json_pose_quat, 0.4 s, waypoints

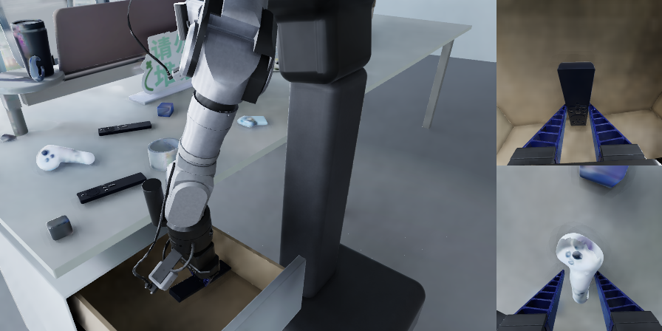R 329 20 287, -1 0 -100, 77 -64 -1, 52. L -15 417 73, 10 -11 -99, 99 -1 11, 38. Camera -506 823 754, 55 -66 -51, -76 -65 0
{"right": {"position": [0.329, 0.020, 0.287], "rotation": [0.003, -0.905, -0.426, 0.003], "gripper": 0.052}, "left": {"position": [-0.015, 0.417, 0.073], "rotation": [0.075, 0.710, 0.701, 0.000], "gripper": 0.038}}

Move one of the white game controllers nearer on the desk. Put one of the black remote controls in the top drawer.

{"right": {"position": [0.332, 0.020, 0.281], "rotation": [0.001, -0.905, -0.426, 0.002], "gripper": 0.012}, "left": {"position": [-0.014, 0.417, 0.063], "rotation": [0.075, 0.709, 0.702, 0.001], "gripper": 0.000}}
